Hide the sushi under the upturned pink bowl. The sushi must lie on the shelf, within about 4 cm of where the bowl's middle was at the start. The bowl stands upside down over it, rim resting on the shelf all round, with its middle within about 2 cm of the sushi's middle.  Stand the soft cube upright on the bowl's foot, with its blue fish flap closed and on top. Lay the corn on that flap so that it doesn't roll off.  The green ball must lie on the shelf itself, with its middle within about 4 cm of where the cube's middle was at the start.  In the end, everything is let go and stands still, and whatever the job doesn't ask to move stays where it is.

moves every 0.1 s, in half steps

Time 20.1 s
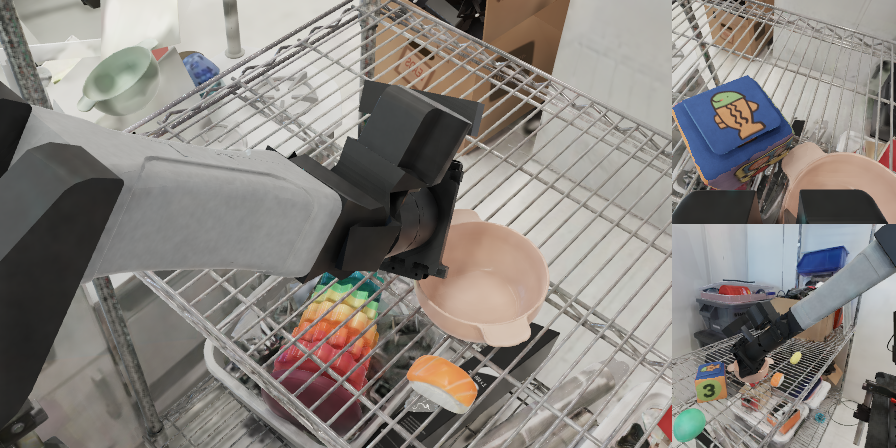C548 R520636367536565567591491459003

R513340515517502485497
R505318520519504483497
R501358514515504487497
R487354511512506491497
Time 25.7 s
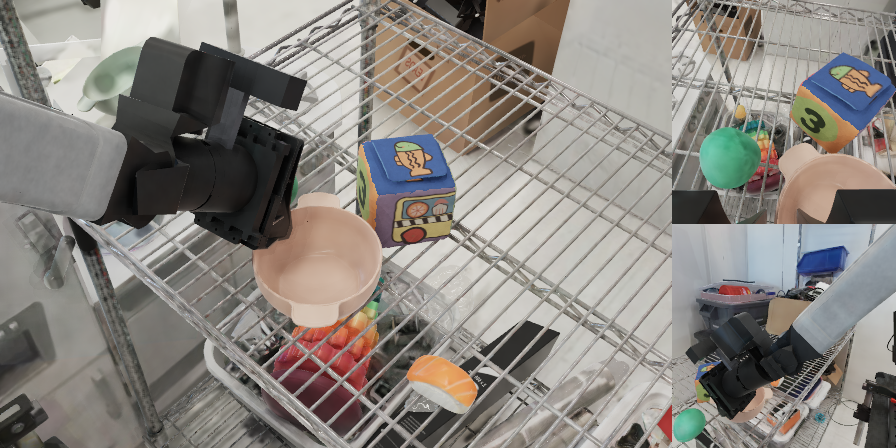C548 R486632375548564560581493442025

R530344496527498488540
R534380466520498493540
R538440432508498500536
R535488414496496506514
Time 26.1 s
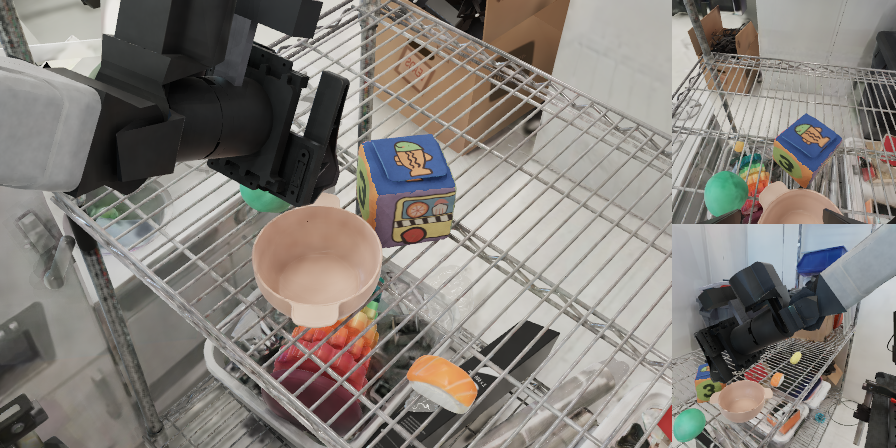C548 R492613373553553566580495440071

R524512421492494508500
R518514423490492509500
R516506423492492508500
R514496425494492508500
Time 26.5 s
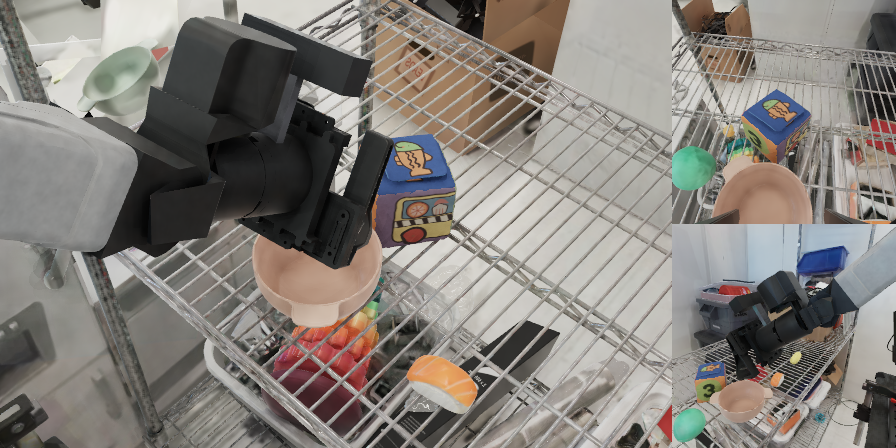C548 R500617359550559563580496440073

R518496421494492508500
R518500417493492510500
R512508419491490511500
R510514417489490513500
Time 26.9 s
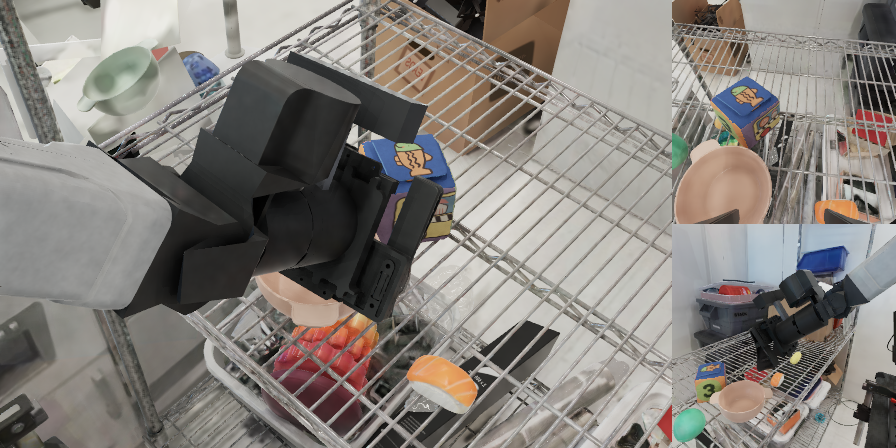C548 R506617347549561562580497440073

R507518415489490515500
R506518418489490515500
R506516424491492513500
R503514436493490512500
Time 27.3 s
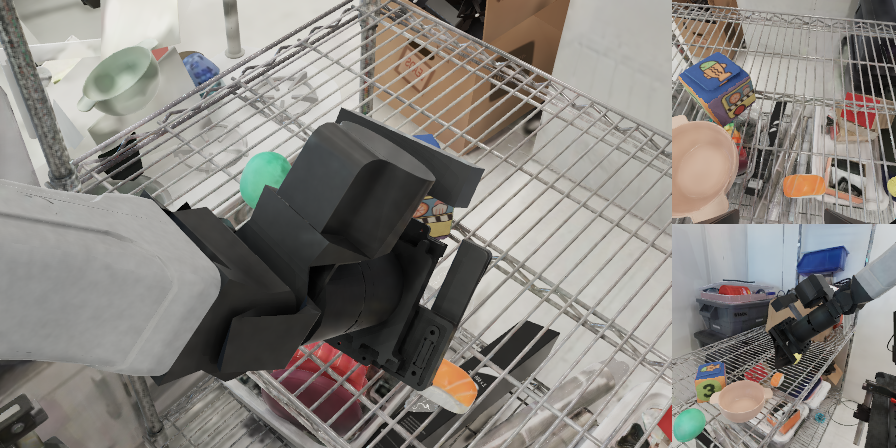C548 R512621335545566559581498441073

R499510448495490510500
R494508460495490510500
R495512474496492508500
R493516486496494508500
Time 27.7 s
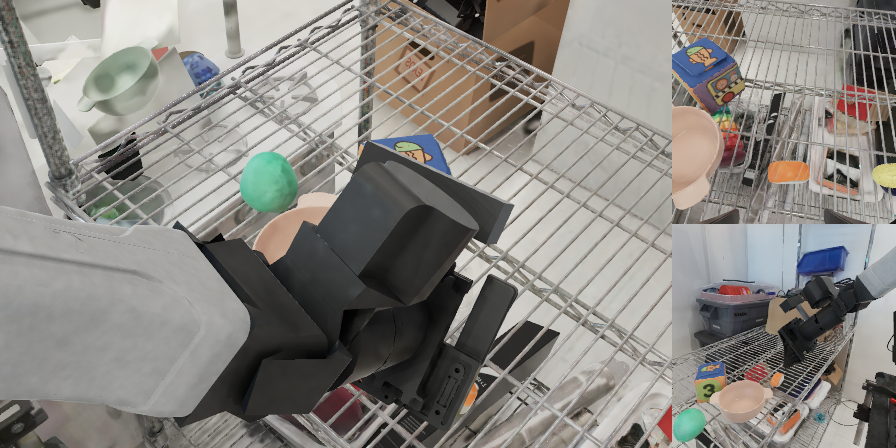C548 R514622330543568559582498443073

R496518494498494506500
R500522496498496508500
R502528494496496508500
R504528494496498508500
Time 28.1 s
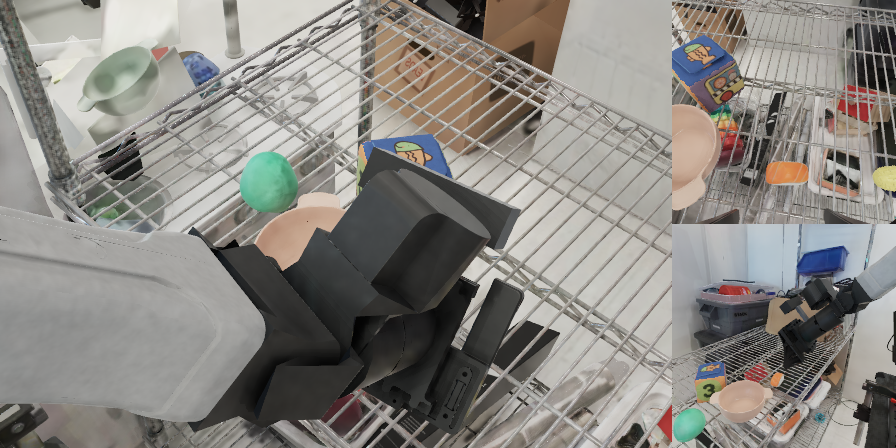C548 R515623330542569559583498444073

R504528494496498508500
R500524494498498506500
R496518494498498506500
R494514494498498506500
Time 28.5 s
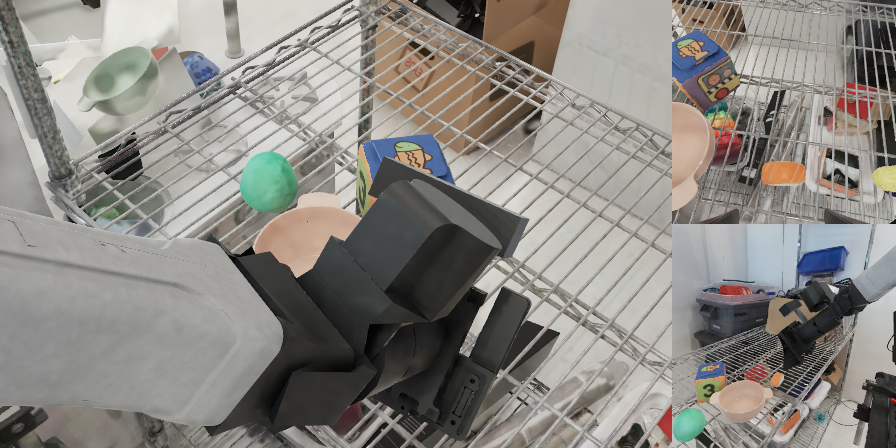C548 R516625330541569559583499444073

R492514494498498506500
R492514494498498506500
R492512496498498506500
R494512494498498506500
R494510494
R496506496
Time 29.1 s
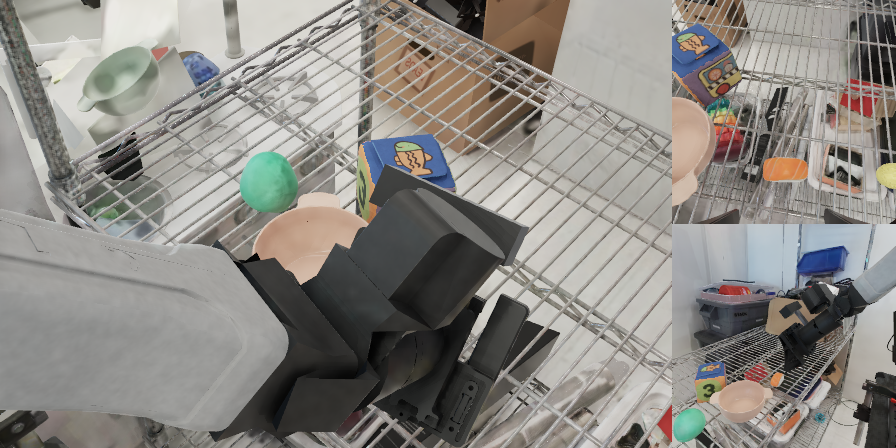C548 R516627329539571559583500444073

hold
hold
hold
hold
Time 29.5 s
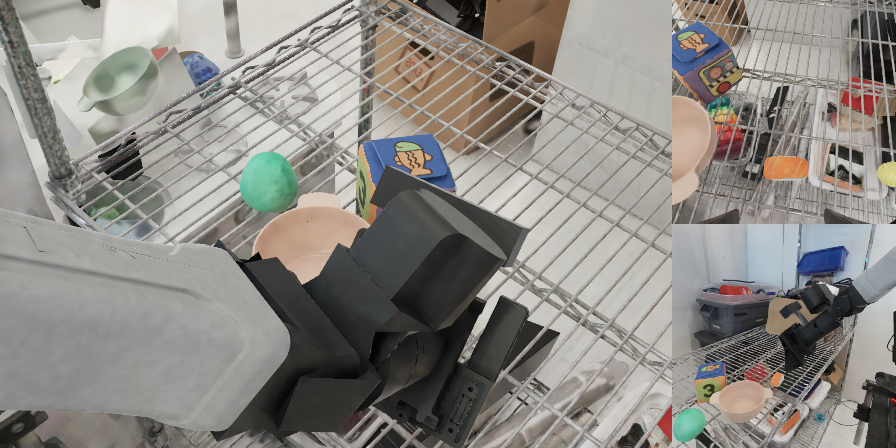C548 R515627329539571559583500444073

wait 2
R519510523504502496500
R536518544506502492500
R536518542508502492500
R539518546507504490500
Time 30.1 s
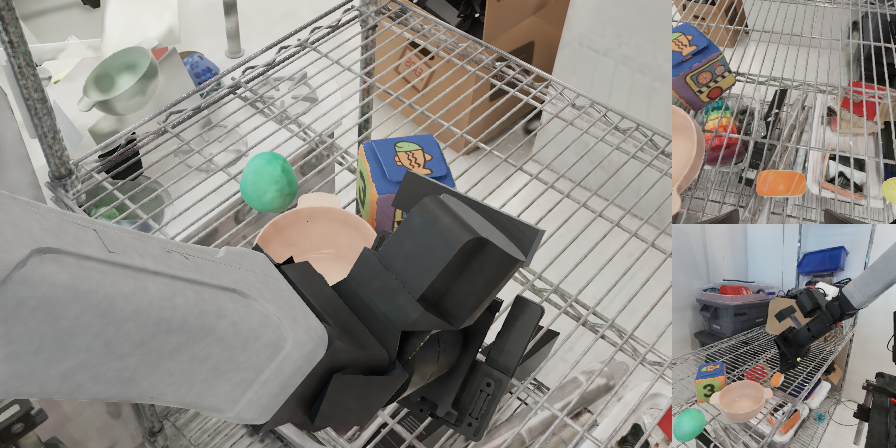C548 R519630332539570559583500445073

R541512552509504487500
R543512552509506487500
R534516542507506490500
R517522521504506496500
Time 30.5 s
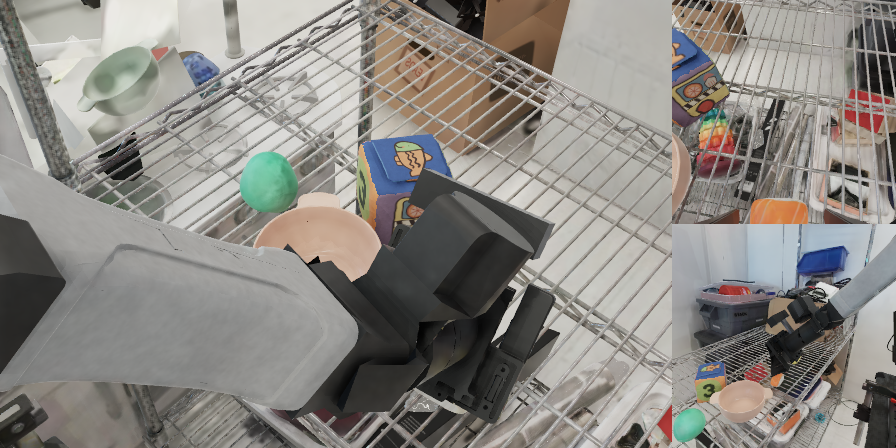C548 R524635338541568561583499445073

R509526510502506498500
R502528504500506500500
R500528502498504502500
R498528502
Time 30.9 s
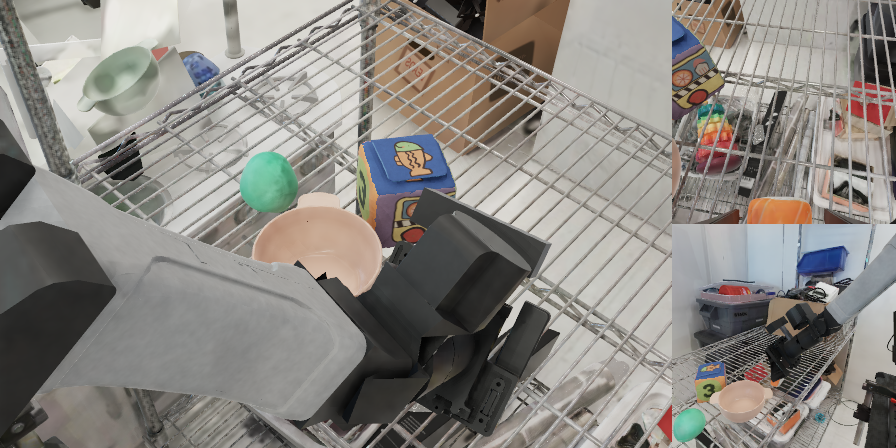C548 R524640338540570560583500444073

R498526502498504502500
R500520504
R502514504
R502504506
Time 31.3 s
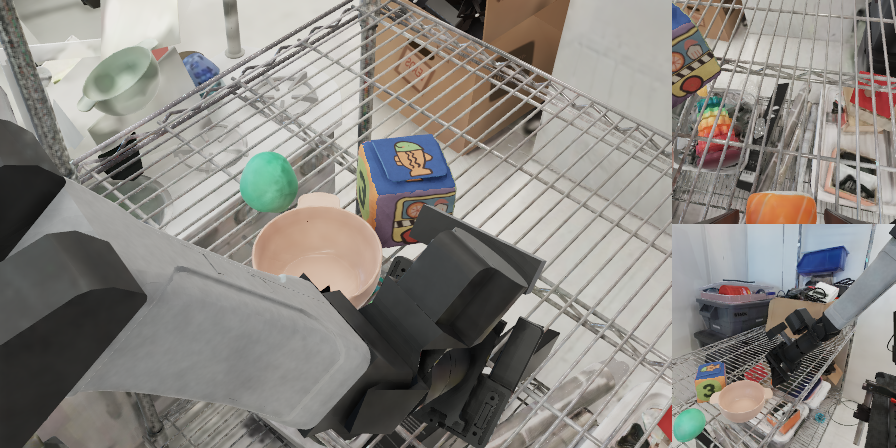C548 R522645337538572558583501444073

R504498508
R504496508502504496495
R504496508502504496495
R506496508502504496490
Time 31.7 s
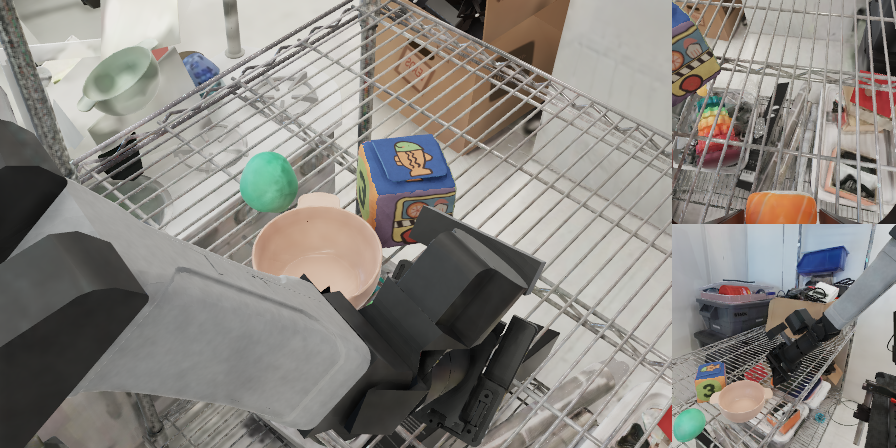C548 R522645337538572558583501444065

R504496508502504496490
R504496508502504496490
R504498506502502498490
R502500502502502500495
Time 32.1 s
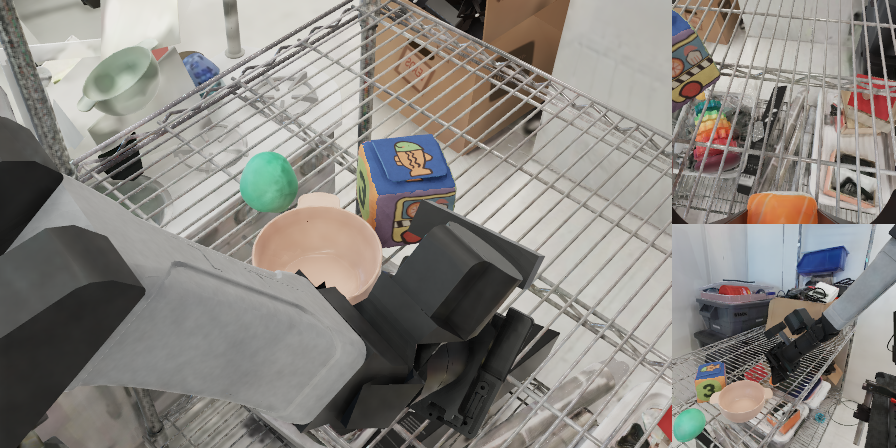C548 R523644338540571558582500443056

R502500498500502500490
R500502498500500500490
R500502496500500500495
R500502498500500500490
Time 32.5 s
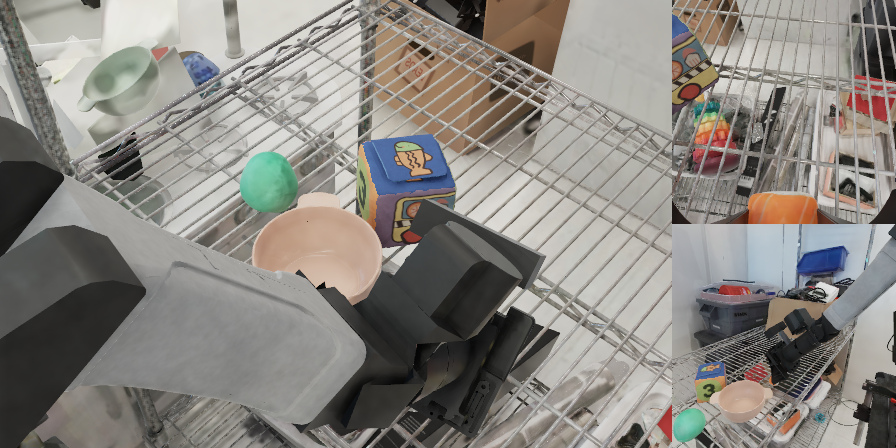C548 R523644339541570558582500442054

R498502496500500500495
R498504496498500502495
R506462504504500494495
R515420509509500487505
R523394523513496483500
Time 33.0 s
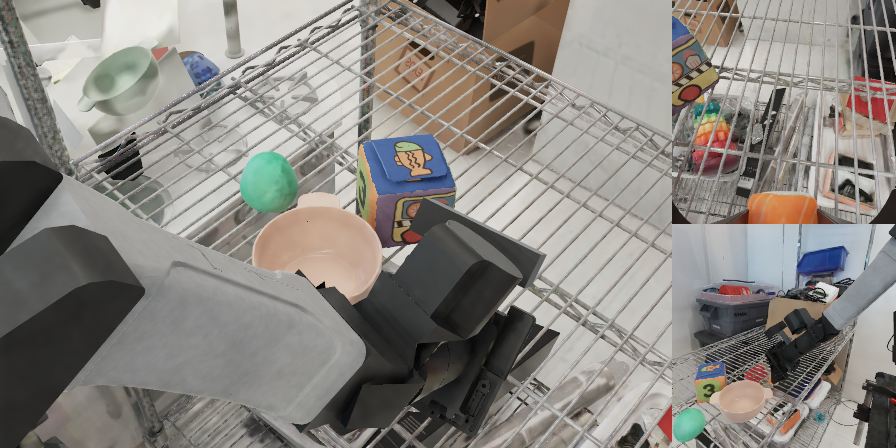C548 R524643339541570559582500442054

R534368534515494479500
R543378560513488481500
R548400577509482485500
R539452582502476494500
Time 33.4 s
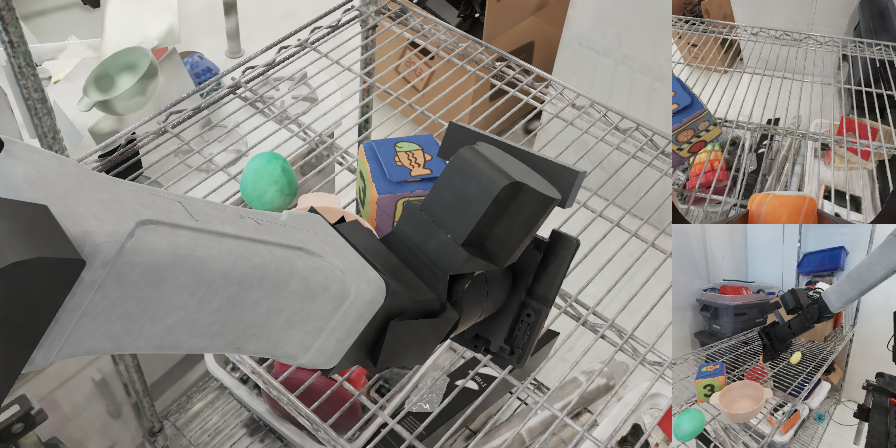C548 R532628345547561564582496444054

R518518573492472506500
R488572543483476517500
R469602516477480525500
R464590502479484523500
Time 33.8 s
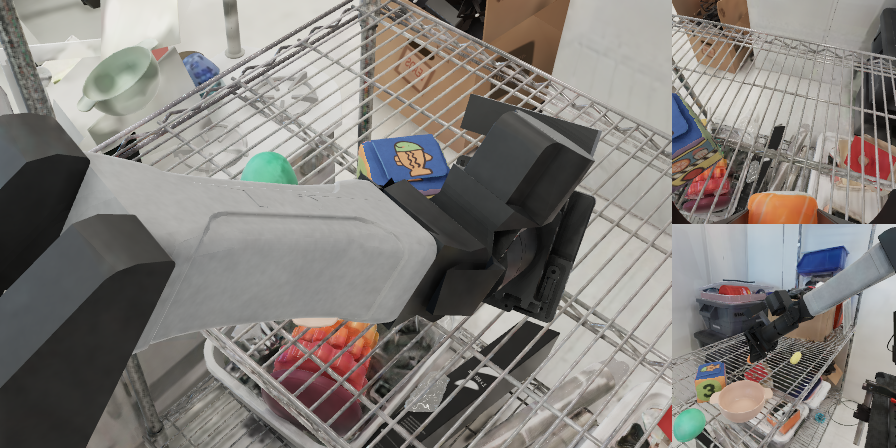C548 R537633356539563567588496452054

R476560507487486517500
R484526509493488510500
R486514509496490506500
R484512505496492506500
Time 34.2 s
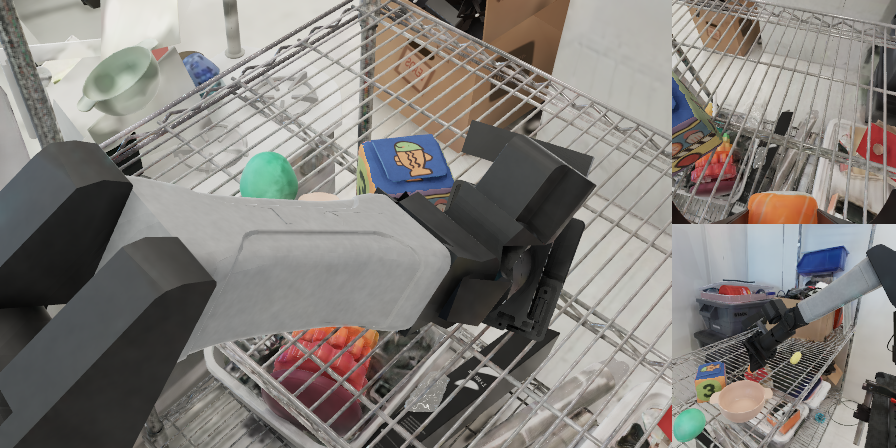C548 R536639356535568565589498455054

R484518503496492506500
R482522503496492506500
R482524501494492506500
R484516503496494506500
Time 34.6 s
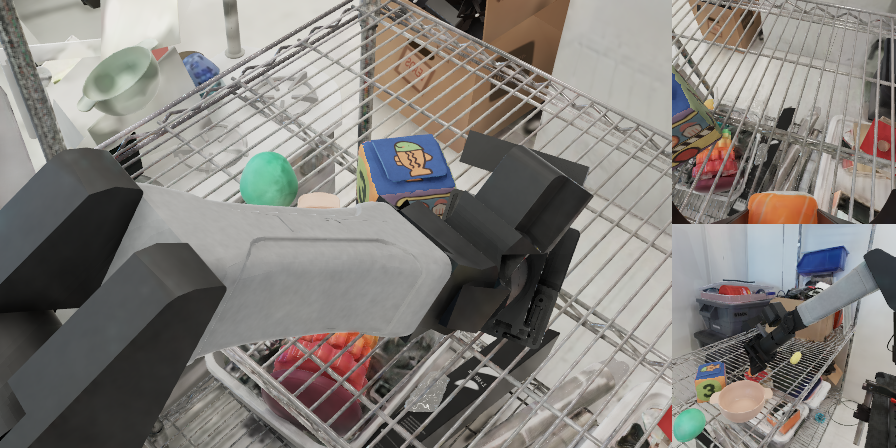C548 R535642356533569564589499455054

R484514503496494504500
R486514505496494504500
R486510505498494504500
R488508505498494504500
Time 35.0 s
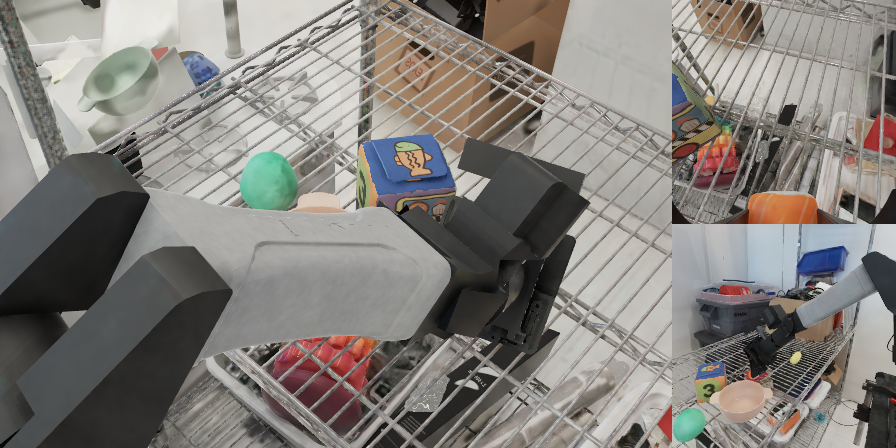C548 R534644356532570564590500455054

R488504503498494504500
R488502505498494502500
R488500505498494502500
R490500505498494502500
R490500505
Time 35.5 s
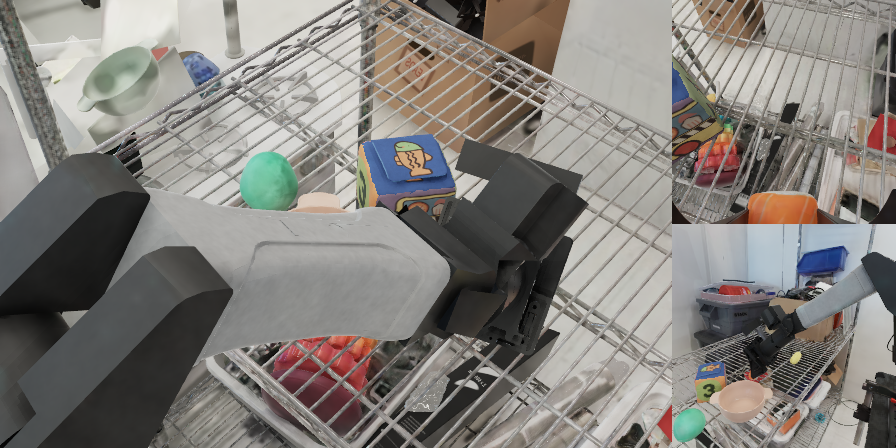C548 R534644356531570564590500457054

R492500504
R496500502
R498502500
hold
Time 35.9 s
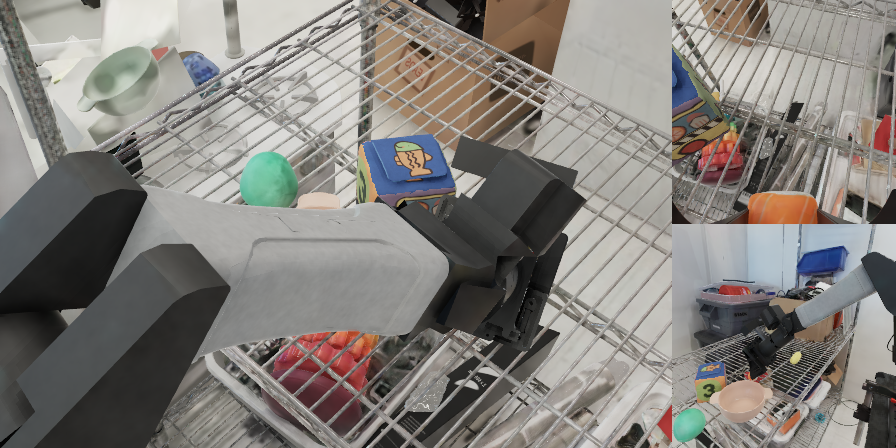C548 R533644356529571564591500458054

hold
hold
R502500500500500500520
R502500500500500500520
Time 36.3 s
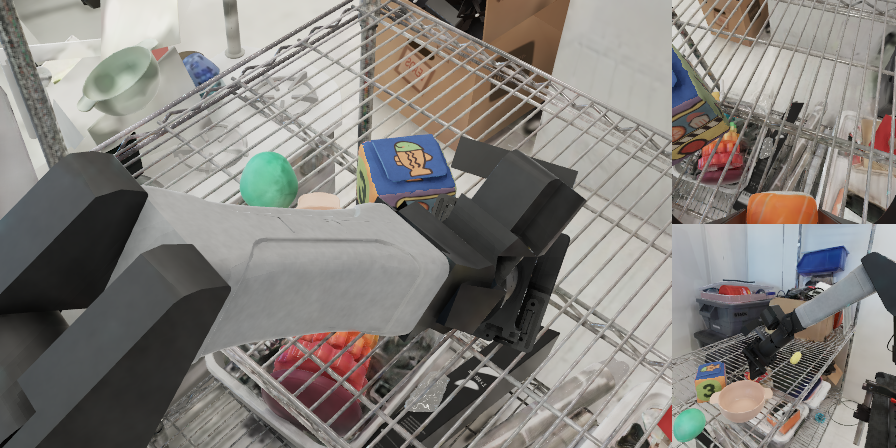C548 R533644357529571564591500458068

R502500498500500500514
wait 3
R508456504506502494500
R517410511511502487500
R521366515517500479500
R525322519520498471500
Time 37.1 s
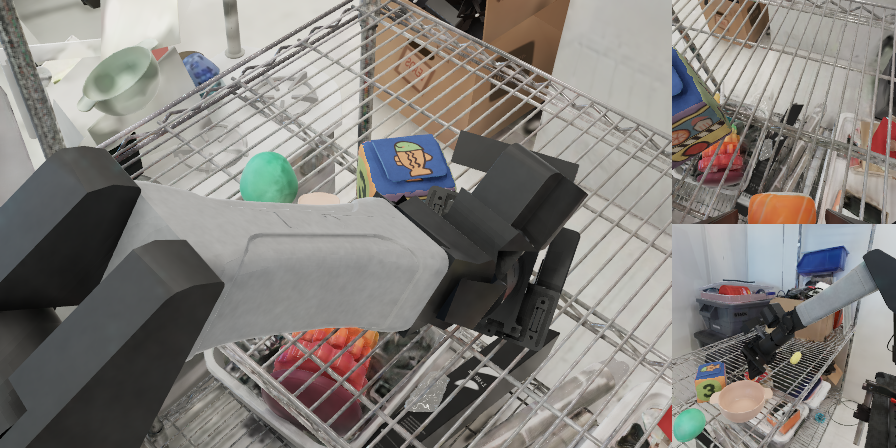C548 R533641357530570565591499458075

R525334519521498473495
R521348517520494469495
R508382506516492467490
R489426491510486467490
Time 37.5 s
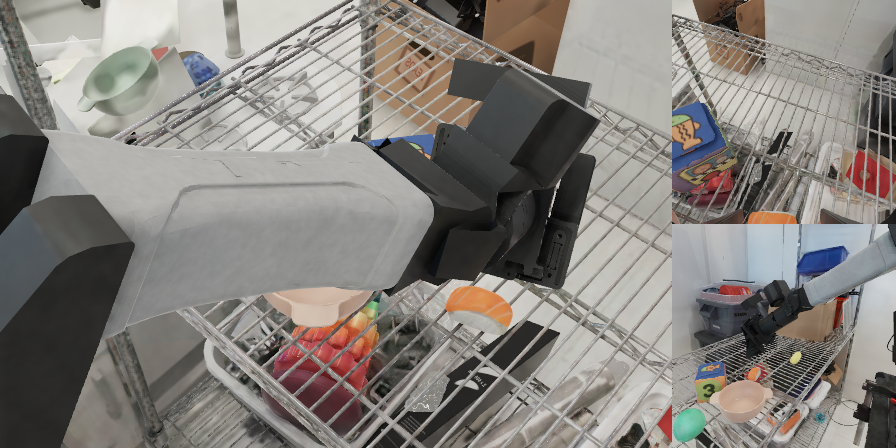C548 R535623358536561571592491461059

R483446485506482464490
R481450485508478458490
R485442489509476451490
R487432491511474449490
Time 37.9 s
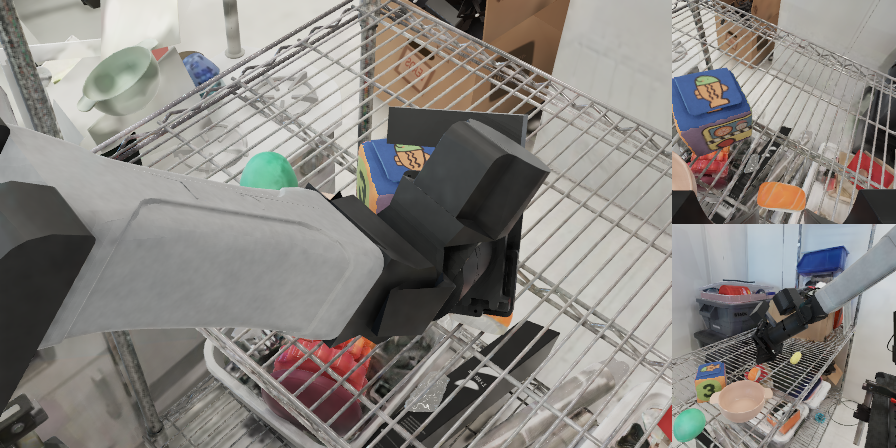C548 R528628353534559573594481471041

R492424494513474445500
R492422494515474445493
R492426494515474445506
R490430493513472445500
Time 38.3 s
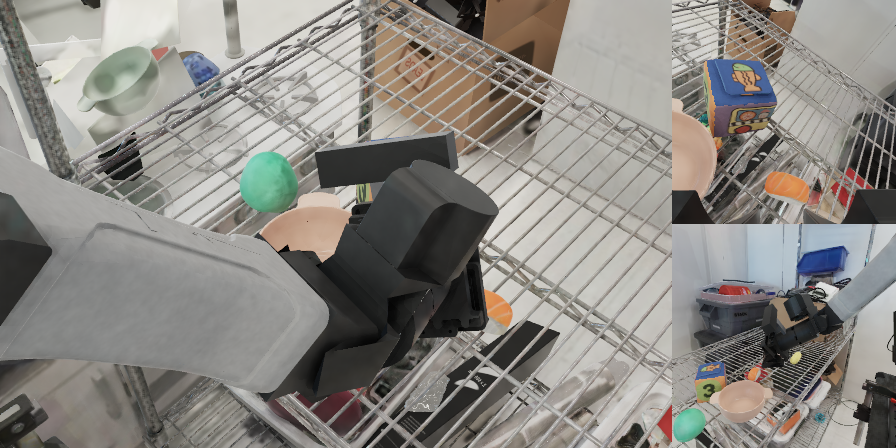C548 R523628349534552578592465484037

R486432493513472445500
R485430489513472445500
R487428487513474445500
R489428485513474445500
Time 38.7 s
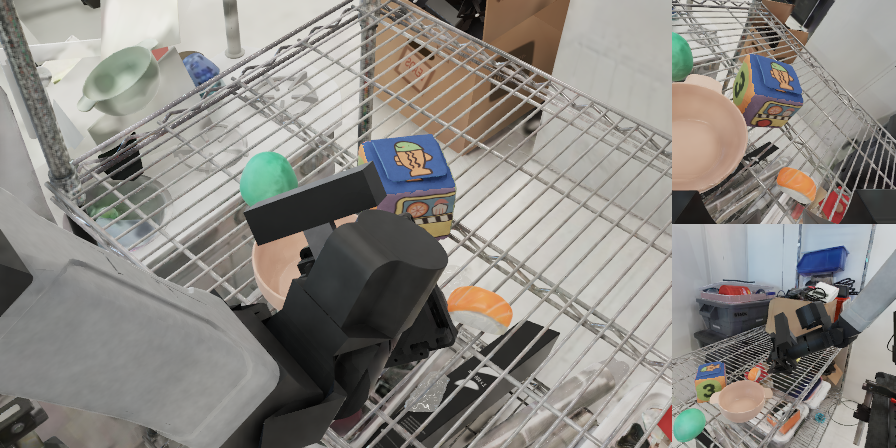C548 R517628346530546583586449497036

R489428485513474445500
R487430485513474445500
R485432485513474445500
R483432483511474445500
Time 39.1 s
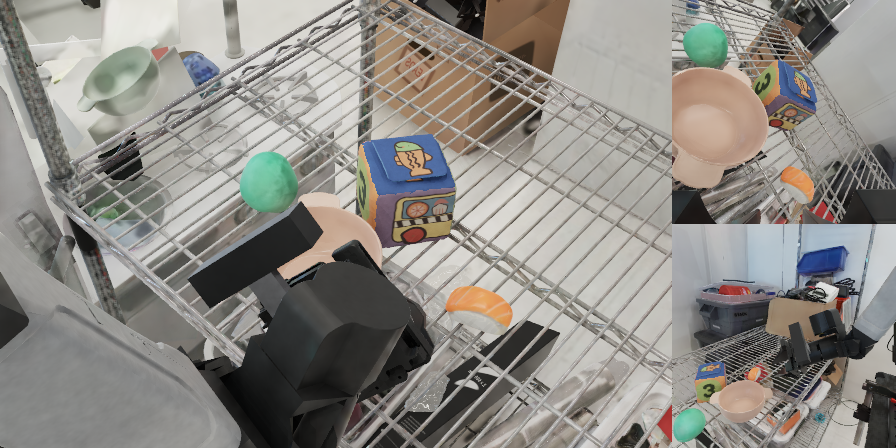C548 R512628342526540588576435507036

R481432483511474445500
R481430483511472445500
R481432483513472445500
R479434483513472447500
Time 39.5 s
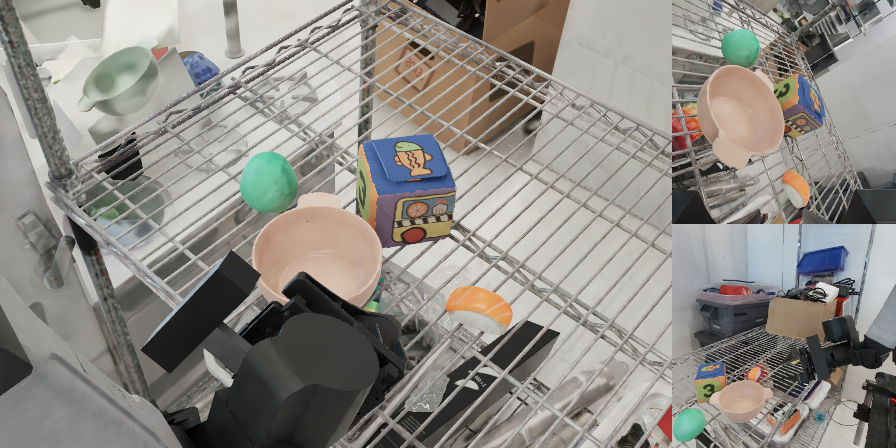C548 R508627338521535591561422516036

R477436481511472447500
R475438481511472447500
R475438481511472445500
R473438481511472445500
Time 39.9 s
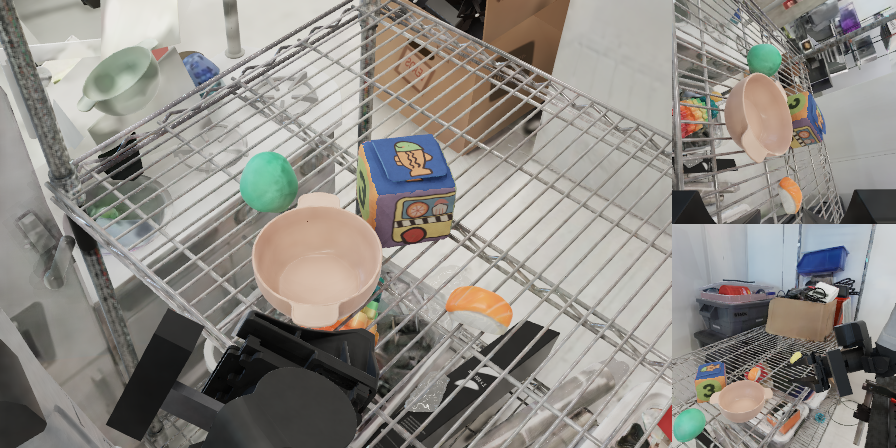C548 R503626334514531594544413522036

R473440481511472445500
R471442480509472447500
R471444480509472447500
R471454486509474449500
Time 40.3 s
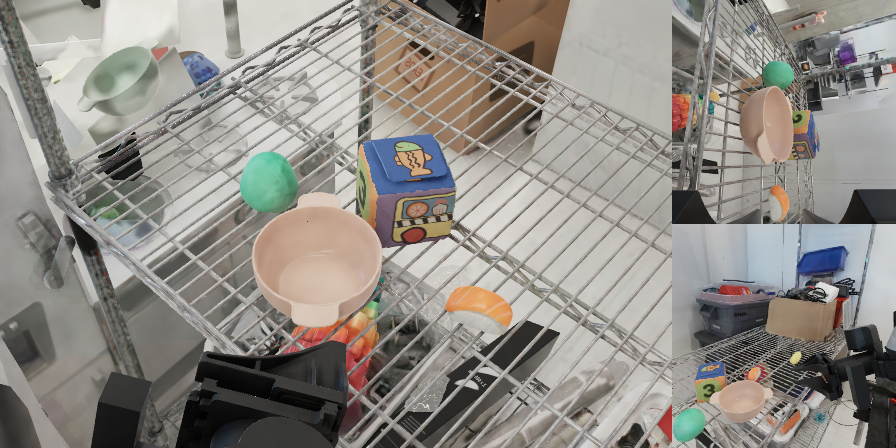C548 R499625331507528596527407525036

R472460494509474451500
R480470503510480461500
R486484507506488472500
R490496507505494482500
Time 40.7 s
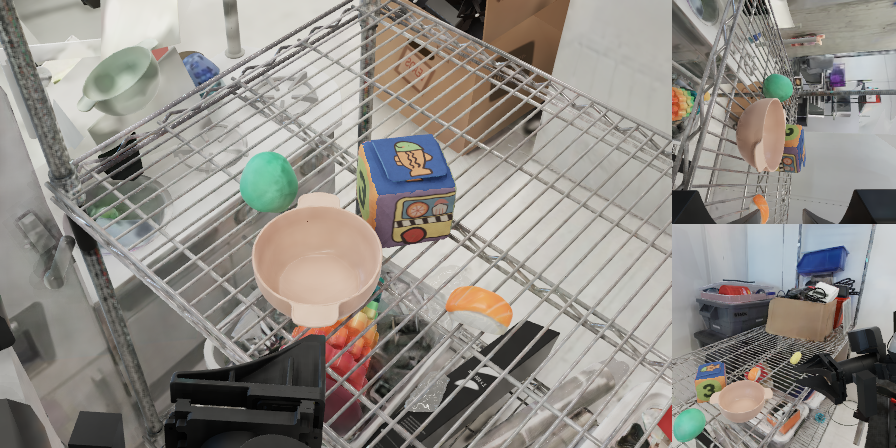C548 R496623331501524597507403524036

R494500508503496486500
R498498508505496488500
R499496512505496488500
R499492514505496488500
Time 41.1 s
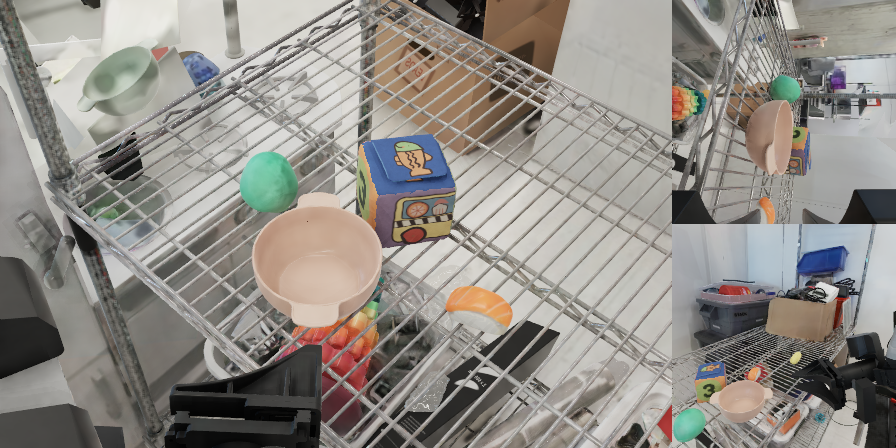C548 R495627331500524597506403524036

R499486512505498488500
R501480510505498488500
R504480506505500490500
R504480506504500492500
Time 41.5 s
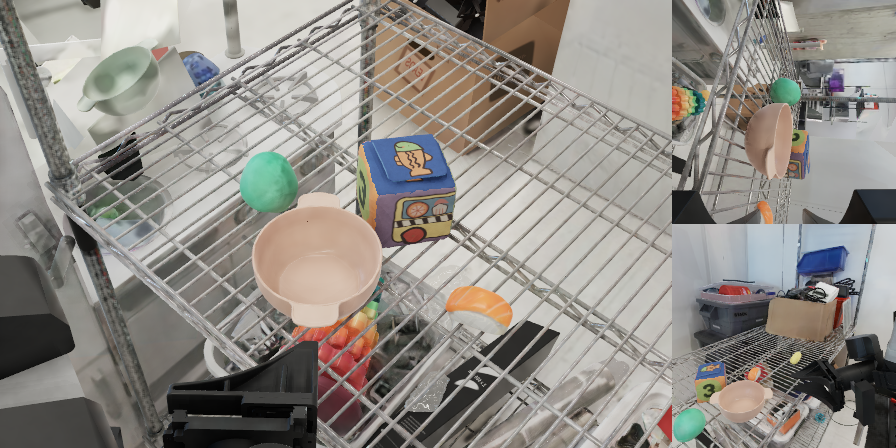C548 R495627332500524597504403524036

R504482504504500492500
R504482504504500492500
R504484504504500494500
R502486504504500494500
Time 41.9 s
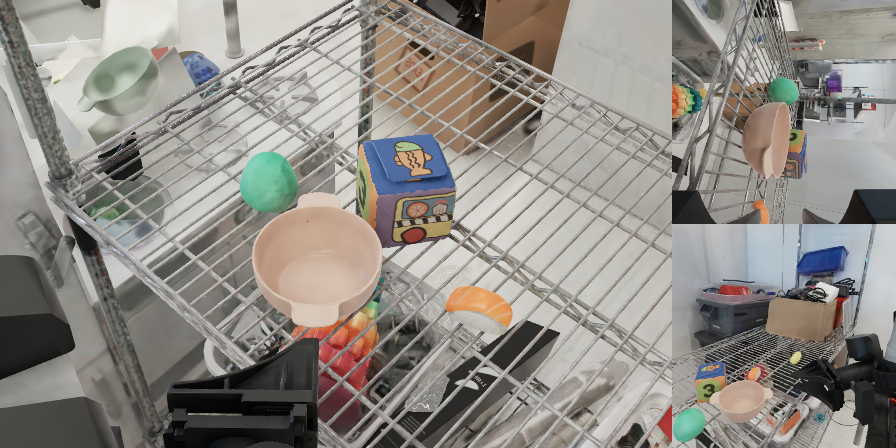C548 R495626332500523597502403523036

R502488502
R502492502
R502496500
hold
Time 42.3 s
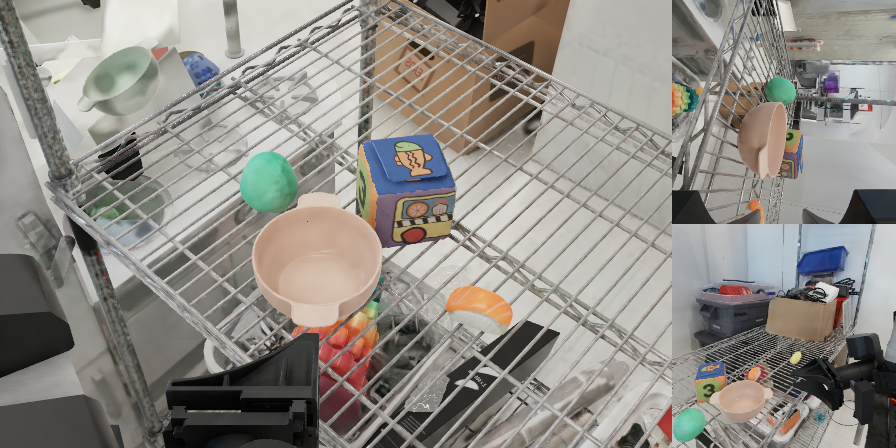C548 R495625333500522598500402522036

hold
R503520518
R504542534
R504544532
R502552530496504506500
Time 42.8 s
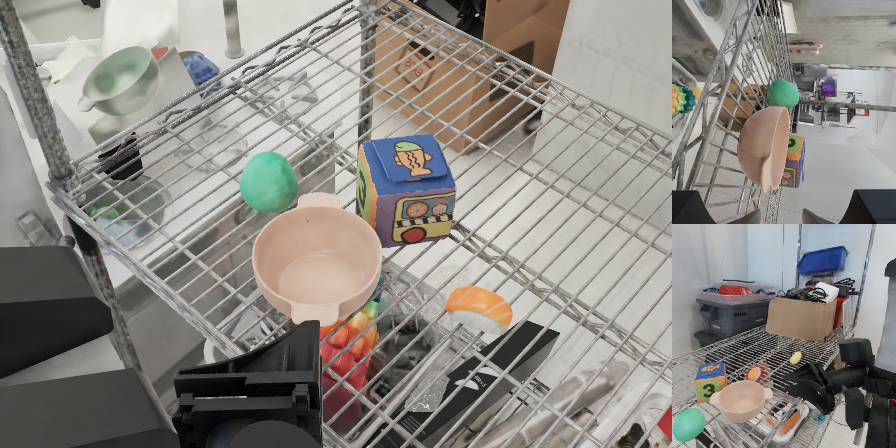C548 R495629338498521598498402521036

R506544528496506506500
R509532526498506504500
R505530526498506504500
R503526522498506506500
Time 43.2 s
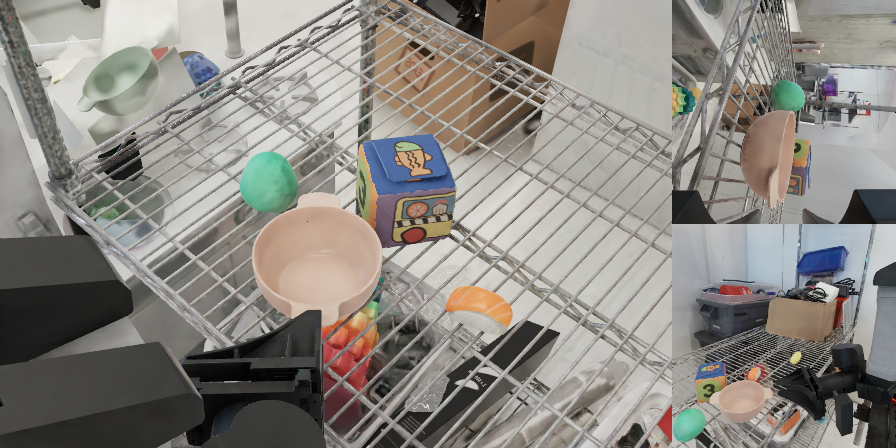C548 R495631343499521598497402521036

R505526522498506506500
R503524520496504506500
R503522516496504506500
R503524512496504506500
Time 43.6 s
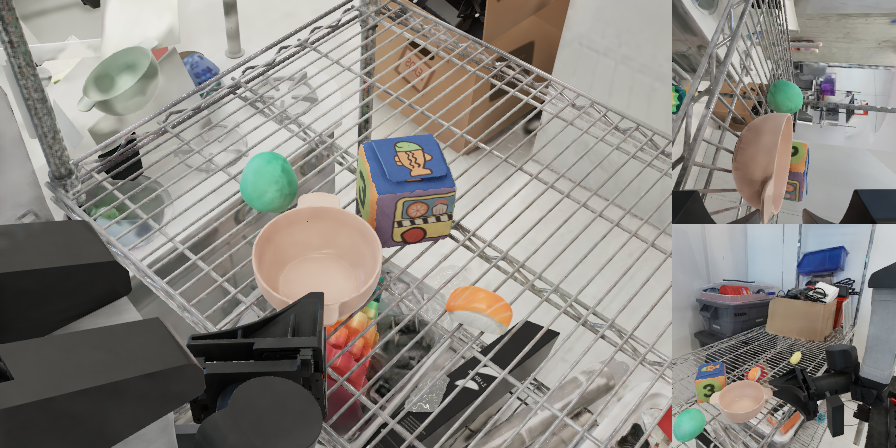C548 R496631347500520598496402520036

R501528512494504508500
R500532506494504508500
R498530506494504508500
R498532504495504510500
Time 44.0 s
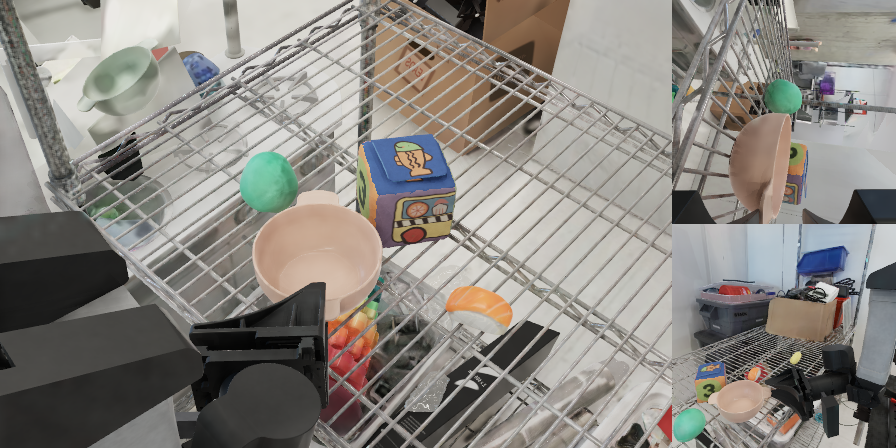C548 R496631350500520598496402520036

R498532502495504510500
R498530500494502508500
R500528496494502508500
R500528494494502508500
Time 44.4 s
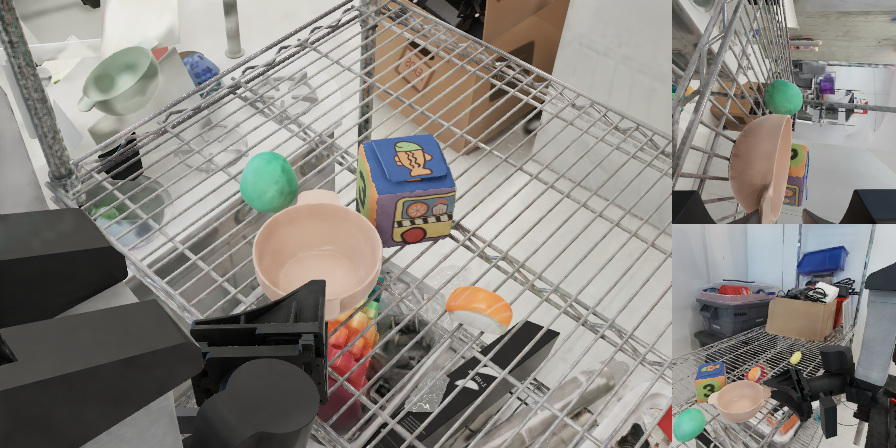C548 R496631350500520598496402520036

R498528494494502508500
R498528494494502508500
R498526494494502508500
R500520496494502506500
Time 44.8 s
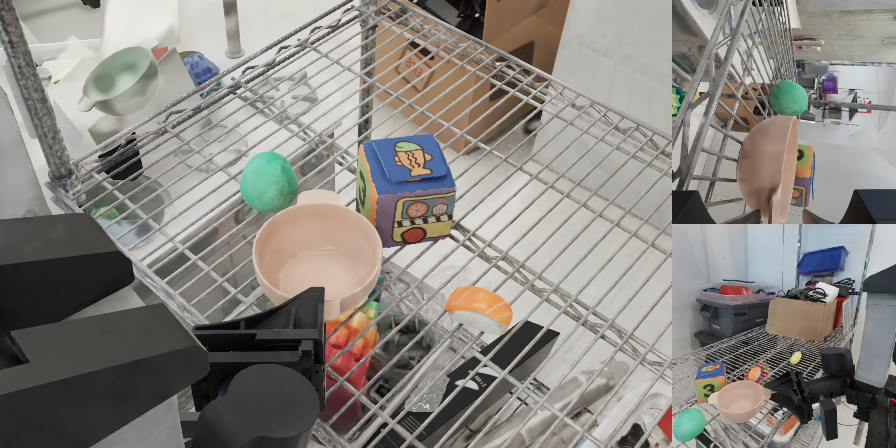C548 R496634350500521598499402521036

R502512498
R502506498
hold
hold
